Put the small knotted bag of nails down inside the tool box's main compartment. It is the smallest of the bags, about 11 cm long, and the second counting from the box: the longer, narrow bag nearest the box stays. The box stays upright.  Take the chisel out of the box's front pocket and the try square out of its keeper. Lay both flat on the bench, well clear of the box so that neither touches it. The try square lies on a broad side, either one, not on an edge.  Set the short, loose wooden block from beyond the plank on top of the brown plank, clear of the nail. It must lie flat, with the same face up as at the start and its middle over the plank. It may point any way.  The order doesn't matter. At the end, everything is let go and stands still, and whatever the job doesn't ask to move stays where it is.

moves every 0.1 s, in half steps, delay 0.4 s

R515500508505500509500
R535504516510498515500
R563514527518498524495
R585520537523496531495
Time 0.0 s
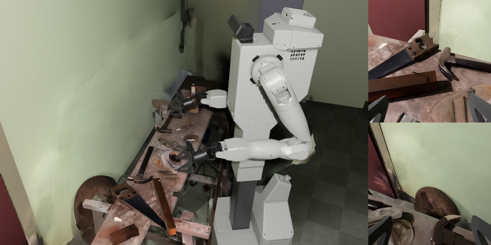C535 R474789707406532490490502599089e635783718 L488795584407536491490500600089e646783606

R600522545528496537492e599432551
R606526548532496540494
R608524544536496538493
R608526544541496535500
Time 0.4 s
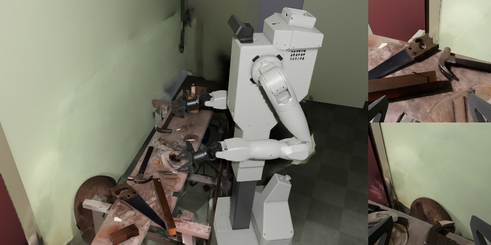C535 R480787710402517491490493599086e643778721 L488795584407536491490500600089e646783606

R600522539545496529500
R593522536548498523500
R583518531549500515500e544462468
R578518526551502510500e542464462
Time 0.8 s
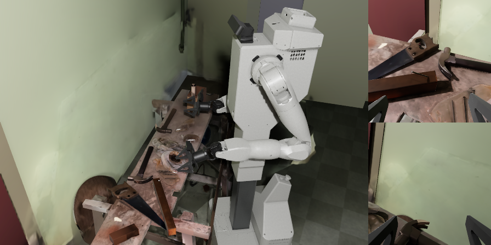C535 R500788719401488490494468594076e658767728 L488795584407536491490500600089e646783606

R572516538551504508500
R569516552552502506500
R562516577554502502492e527462527
R557514587554500500492e521472514
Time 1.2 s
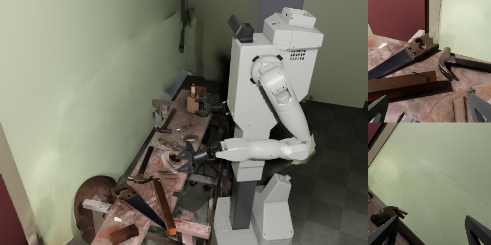C535 R517791726404477482501436576075e667759727 L488795584407536491490500600089e646783606

R549512604555498496490
R543510619553500496494
R535510604545498497492
R528510594539496496500
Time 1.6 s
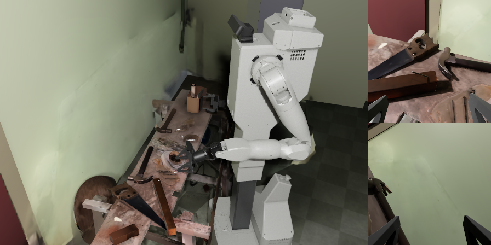C535 R529793738405480476506412547069e673753725 L488795584407536491490500600089e646783606

R519506566528496497500
R513504546520498498500
R506504517508498499500
R504502504
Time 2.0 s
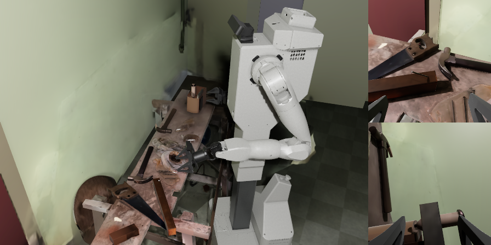C535 R538795761405492471504401513058e674751727 L488795584407536491490500600089e646783606

Re499504494
hold
hold
hold
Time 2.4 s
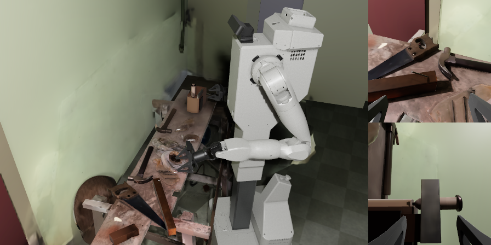C535 R540796769405497469503400501057e673751732 L488795584407536491490500600089e646783606

hold
R477500489500500498495
R452498481500500500495
R430490474
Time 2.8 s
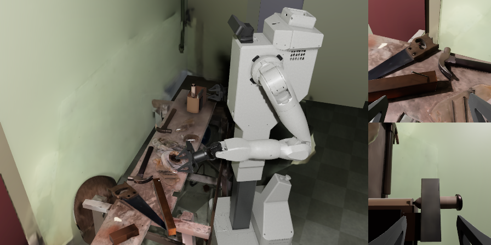C535 R540796769405497469503400501057e673752731 L488795584407536491490500600089e646783606

R419488471
R436490479
R453490487
R476494495502500502460
R494498499500500500460
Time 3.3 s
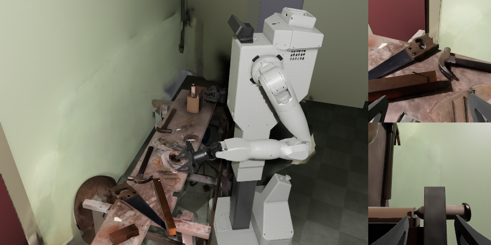C535 R532797766405498469501400501052e669756730 L488795584407536491490500600089e646783606

R500498500500500500463
R500498500500500500469
R500500500500500500469
R500500500500500500469
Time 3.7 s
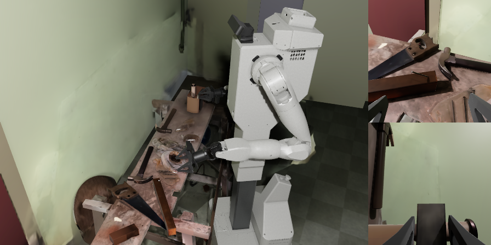C535 R523795763405497469503400501032e664761731 L488795584407536491490500600089e646783606

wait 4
R500476500
R500454500
R502426500
R502412500
R502398498
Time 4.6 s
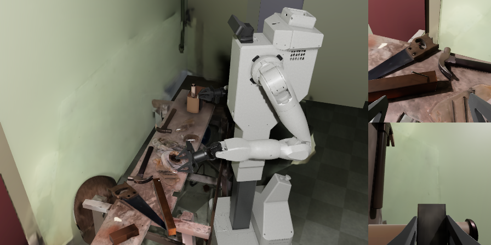C535 R523795763405498469502400501032e665760731 L488795584407536491490500600089e646783606

R504390498
R504388498
R504396496e513486489
R502424496e502502480
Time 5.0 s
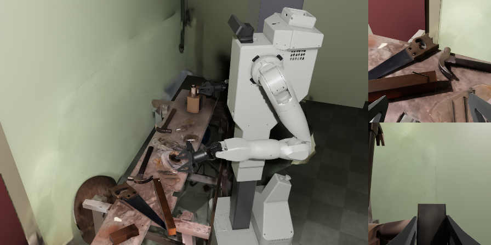C535 R523783763405498469501400501032e668757732 L488795584407536491490500600089e646783606

R500442496
R497474494
R498486498e497506492
R500490500e495508491
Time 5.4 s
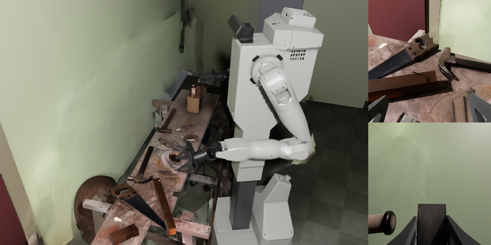C535 R524763764405499469501400500032e672751733 L488795584407536491490500600089e646783606

R500492500
R498492498
R498492498
R498492500
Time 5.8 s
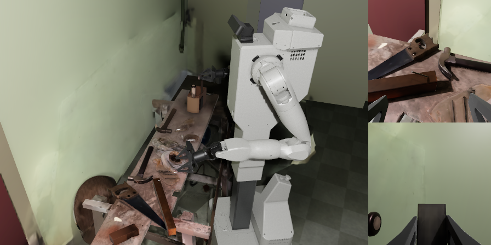C535 R524759764405499469501400500032e672752731 L488795584407536491490500600089e646783606

R500494500
hold
hold
hold
hold
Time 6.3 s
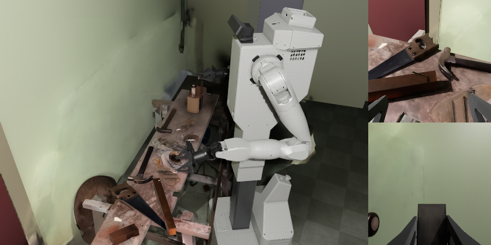C535 R524758764405498469502400500032e672753730 L488795584407536491490500600089e646783606

R494496497492502495490
R488492495483504490490
R479488490471504485490e496506504
R473488485466504478490e489510505
R467482484460506478490
R464476480454508477490
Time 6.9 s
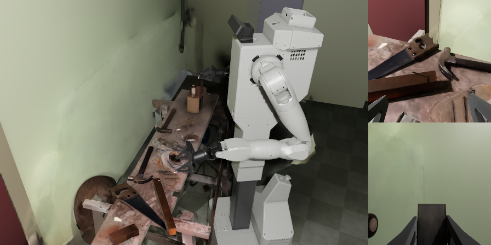C535 R523757764405498470501400505032e672753730 L488795584407536491490500600089e646783606

R464480478454504475490e480518518
R468484478455504473490e466538498
R464480484454510477490
R466480482454510477490
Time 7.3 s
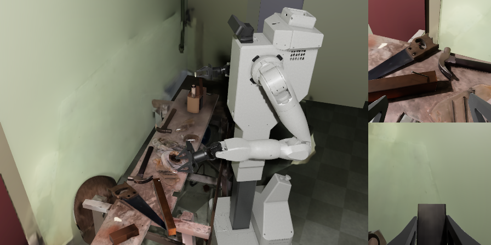C535 R518753762403503475488406533032e670754733 L488795584407536491490500600089e646783606

R478504480456512477490e458554457
R490526479456516477490e459562415
R502552484452530479490e473552374
R514568483456534481490
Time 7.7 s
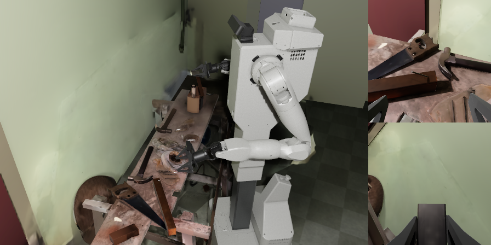C535 R511750759403513477475427564032e666758734 L488795584407536491490500600089e646783606

R530592487464536480490
R539610492466540478490
R537624492467540474490
R533636491465540468490e515480439
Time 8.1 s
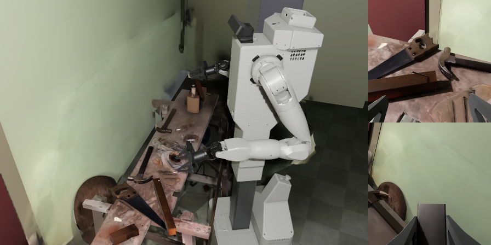C535 R509756755403522486477454586032e660766722 L488795584407536491490500600089e646783606

R523636494470536465490e508490481
R517632496474530463490
R510628503476530461490
R497628494474530463490e457538503
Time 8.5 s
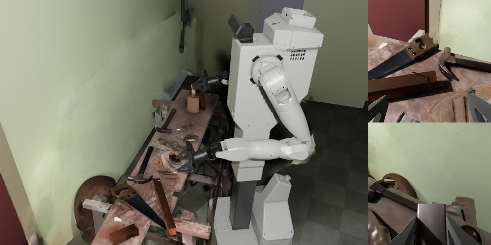C535 R515777754407535507499478598032e661765701 L488795584407536491490500600089e646783606

R491624489475526467490e458538520
R494618495479520468490
R500600504490512479490
R491582491493504493490e489512527
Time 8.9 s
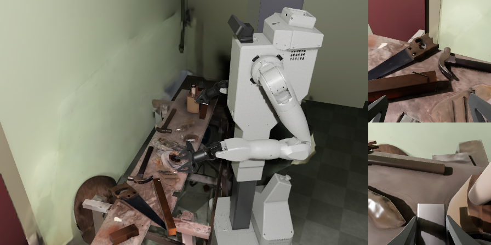C535 R519804755424562520521494598032e658767696 L488795584407536491490500600089e646783606

R493554489e511500547
R506542499
R507526509
R502524498e514494542
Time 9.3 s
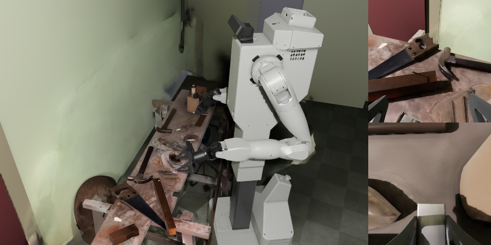C535 R517827754438576521534502594032e650773698 L488795584407536491490500600089e646783606

R500516496500498500514e514494540
R498508496500494500513
R506504505502498500512
R506506497
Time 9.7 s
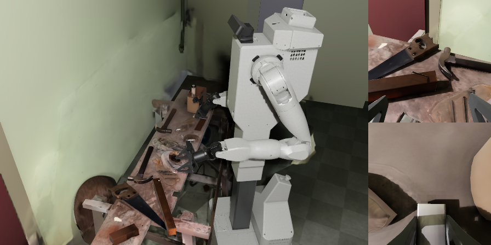C535 R518833755440577521534501594032e651773703 L488795584407536491490500600089e646783606

R506508497
R507508495
R504506496
R502504498
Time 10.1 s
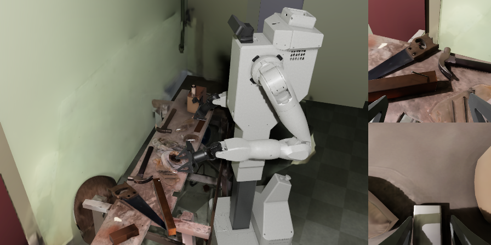C535 R517833755438576520533502594043e652773708 L488795584407536491490500600089e646783606

R502502496
hold
hold
hold
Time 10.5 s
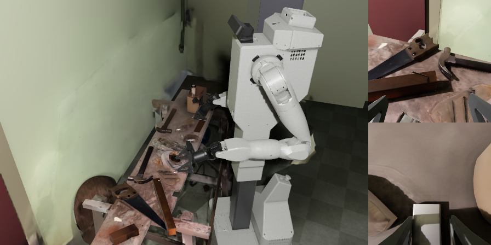C535 R518833755438576520533501594043e652773708 L488795584407536491490500600089e646783606

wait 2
R513480495
R527462491
R538424484493486507500e567446547
R540400480487474513500e584426579
R538372484482462520509e589410604
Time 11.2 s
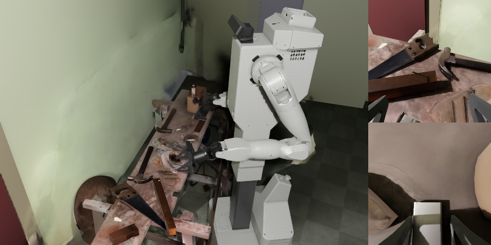C535 R518833754438576520533502594043e654772708 L488795584407536491490500600089e646783606

R537354494481456526509e580408597
R533356514487448527508e559424573
R534364538497446526500e530456541
R519392583509450529506
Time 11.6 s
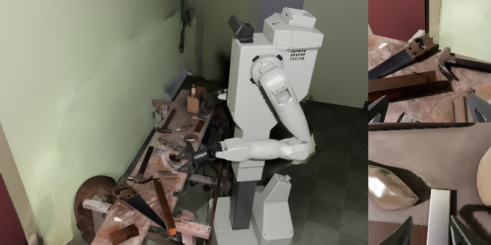C535 R524820749432573507522511597045e663764714 L488795584407536491490500600089e646783606

R505410607512452534505
R493452618515464530508e464522573
R482484609515474528506e445548546
R473496567506484523506
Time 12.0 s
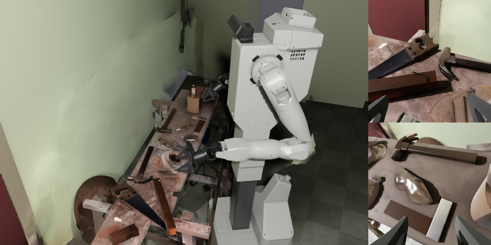C535 R530791755421556474482518597055e672753729 L488795584407536491490500600089e646783606

R477494550504490517500
R487488527505494509500e470532499
R495492512e479526486
R494498501
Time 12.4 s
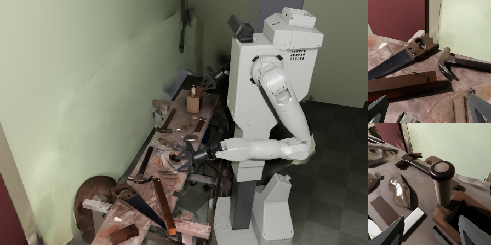C535 R529785774419545463461505592062e668755739 L488795584407536491490500600089e646783606

R496500498
hold
R500498504
hold
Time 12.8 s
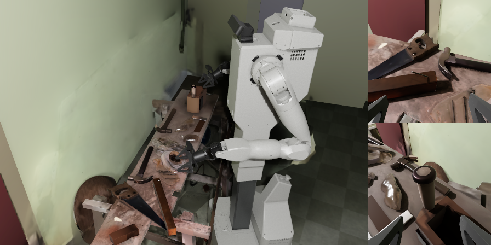C535 R527784779418542461457499590064e662760740 L488795584407536491490500600089e646783606

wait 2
R485506494500500502500
R471516487500500504500
R452526479499500506500e446560464
R437528471501498508500e428572456
R433522471499500508500e432566460
R443518470
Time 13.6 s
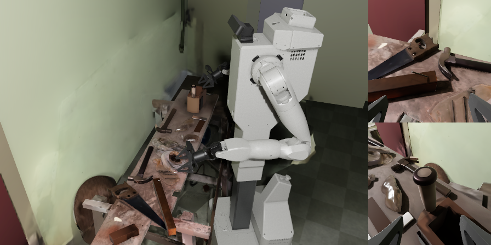C535 R526785778418541461457500590064e661762739 L488795584407536491490500600089e646783606

R464510480
R479510494
R486506497500500500460e483514490
R492502495500500500460e487512489
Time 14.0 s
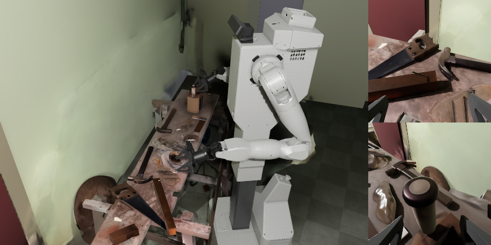C535 R515790773416538460456499590064e651771734 L488795584407536491490500600089e646783606

R492498495500500502460
R498500500500500500470
R498498500502500500475
R498500500502500500475
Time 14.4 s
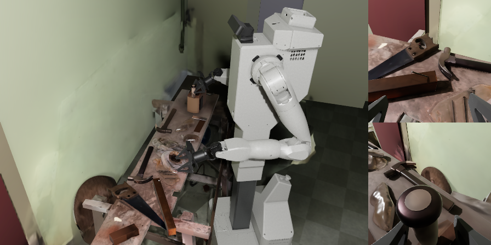C535 R512791772417538460456499590041e648774733 L488795584407536491490500600089e646783606

R500500500500500500475
hold
hold
hold
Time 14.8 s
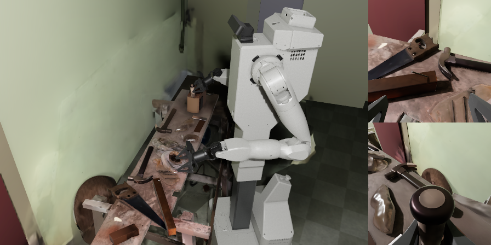C535 R511791771417538460456499590026e647774732 L488795584407536491490500600089e646783606

hold
R502496502498500504490
R506492503493500507490
R506468505493500507490
R506448505496500504490
R502428500
R498414498e495502508
R496432496e492504503
R496450496
R494472495
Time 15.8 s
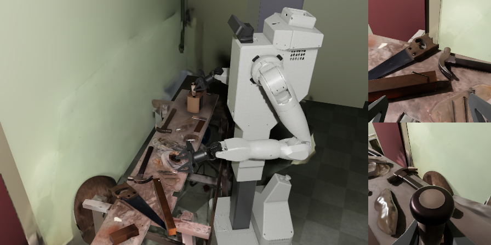C535 R513786772416535459457502590026e647775732 L488795584407536491490500600089e646783606

R496486496
R498492498
R498492496
R498492498
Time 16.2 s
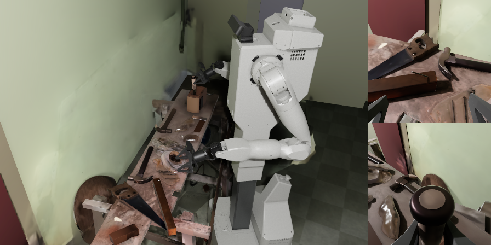C535 R513775773416535459457501590026e646774733 L488795584407536491490500600089e646783606

R498492498
R498494498
R498496498
R498496498
hold
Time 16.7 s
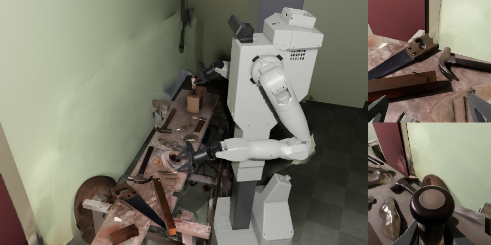C535 R513774773416535459457501590026e646774733 L488795584407536491490500600089e646783606

hold
hold
hold
R489500487506496497490
R479500472513494491490
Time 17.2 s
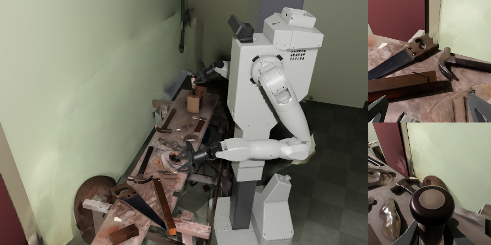C535 R512774772415534459457501590026e646774735 L488795584407536491490500600089e646783606

R463502452526488485490
R454504441534482482490
R450510438541478478490e469488587
R450516442543478476490e457484600
R451528448545478477490
R451532450545476477490
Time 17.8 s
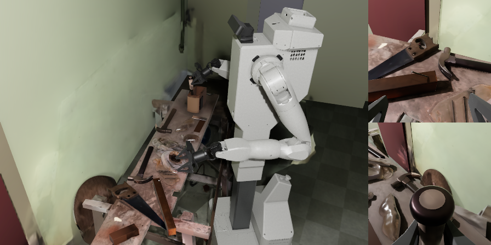C535 R507774765421545459451494587026e644774740 L488795584407536491490500600089e646783606

R454548459551476473490e421458634
R454560463556474470490e402448642
R457576469562472468490e386440647
R458590477566470465490e367430649
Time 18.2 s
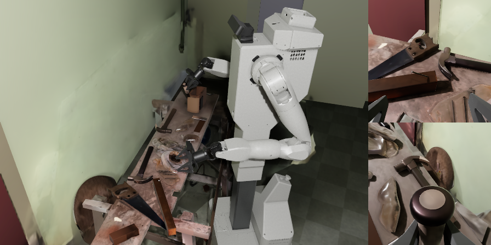C535 R499779754435567463438482576026e637770757 L488795584407536491490500600089e646783606

R463604486573468462490e350424645
R465612492575466460490e332420637
R466614500577466462490e322422622
R467614510578464462490e316428603
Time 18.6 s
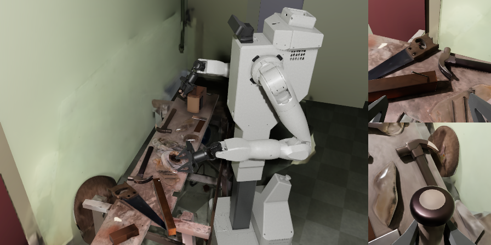C535 R493786747449581472427475563026e627765774 L488795584407536491490500600089e646783606

R468612519578466464490e319440579
R467606527576468466490e327456554
R466606535574470470490e342476527
R468612537574472470490e353496502
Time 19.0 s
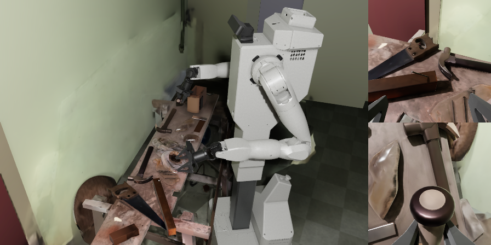C535 R490801742467594488414475544026e609759788 L488795584407536491490500600089e646783606

R472618533561478474490e391518482
R474620531550482481490e425536464
R477602528538488488490e456544457
R482572516521494494490e485544456
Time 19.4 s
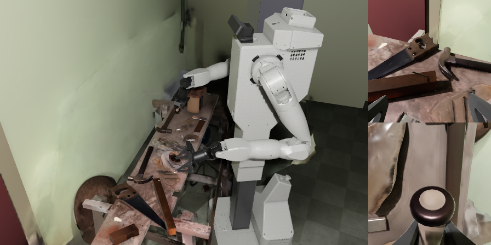C535 R489812741479598505407478528026e594756792 L488795584407536491490500600089e646783606

R490538499
R496520498
R500514504502500502517
R502508504502500500517e514514485
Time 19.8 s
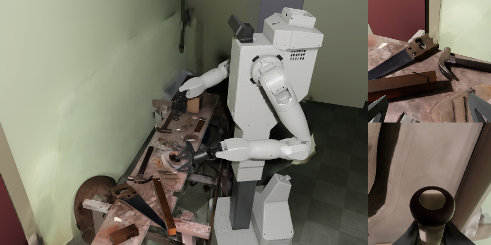C535 R486829746487595528403482515026e584760789 L488795584407536491490500600089e646783606

R502504504500500500515e511512487
R504508498
R508510497
R506508501
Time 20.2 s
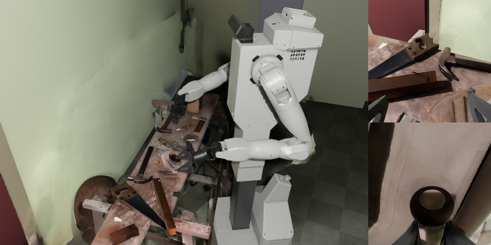C535 R485832746487595528403482515032e584764785 L488795584407536491490500600089e646783606

R504504502
hold
hold
hold
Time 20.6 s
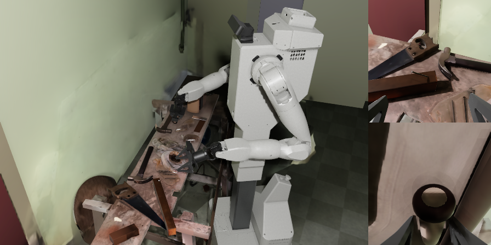C535 R485832745486595527403482516040e585765783 L488795584407536491490500600089e646783606

hold
R503478492
R505454487
R503432472498498518507
R500424466498496534507e562516485
R508438459495494544512e603536457
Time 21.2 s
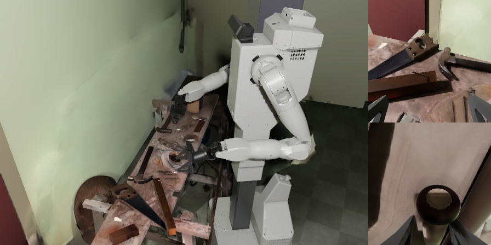C535 R485832745487595527403482515040e586765784 L488795584407536491490500600089e646783606

R522462442489492547509
R533474435483494550512e645542419
R528466443480496554508e660542397
R528466447470502557508e673538372
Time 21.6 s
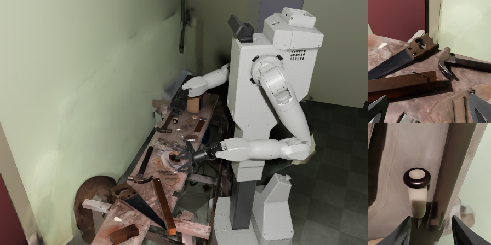C535 R482817742469591528407465513048e591765784 L488795584407536491490500600089e646783606

R537470440462502558505e680526356
R548480443450506555500e685510351
R560490446440510552500e683494347
R568496445430514549500e676482342
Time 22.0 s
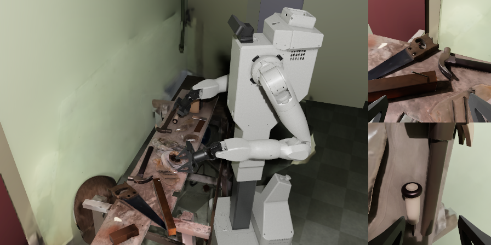C535 R485812733444580519420441513061e612771773 L488795584407536491490500600089e646783606

R572500447424516548500e666470341
R578506444419522542500e652464337
R585510443418528535500e638458336
R591516439417534527508e624452334
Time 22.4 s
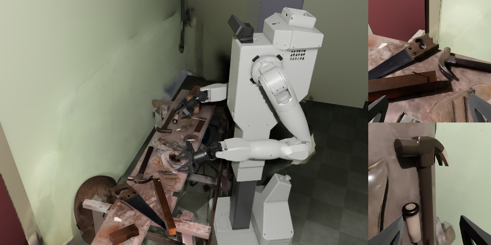C535 R488809725426567504436428526064e632774756 L488795584407536491490500600089e646783606

R593524436416538517508e610446341
R596528430417542507510e596442353
R596532426422544498507e584440372
R593536421427540488510e571440397
